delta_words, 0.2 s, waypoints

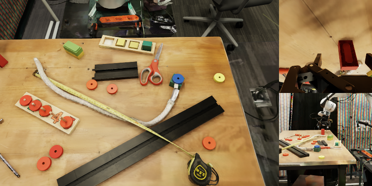R -537 492 403, 51 82 -24, 45 -2 89, 81. Camera 541, -1 89 46, 100 1 0

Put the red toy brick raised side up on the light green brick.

R right 16 up 13 away 6 tipaway 8 cw 1 tipleft 18 close 1
